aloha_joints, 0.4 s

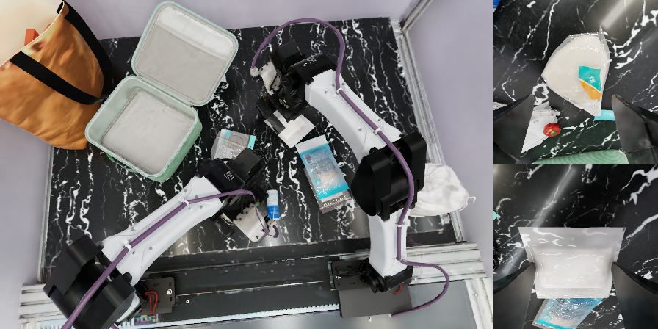R joints 21 134 115 -61 -4 -17, 433 -135 54, 15 14 -98, 62 -79 -2, 85. L joints -50 110 77 -59 15 90, 216 42 49, -21 -15 -97, -65 76 2, 87. Camera 146 3 768, 22 -2 -97, -9 -100 0
[-0.870, 1.911, 1.338, -1.024, 0.267, 1.574, 1.00, 0.367, 2.343, 2.012, -1.064, -0.070, -0.289, 0.98]

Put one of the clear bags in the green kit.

[-0.873, 1.917, 1.278, -0.952, 0.267, 1.569, 1.00, 0.367, 2.343, 2.012, -1.064, -0.070, -0.289, 0.91]
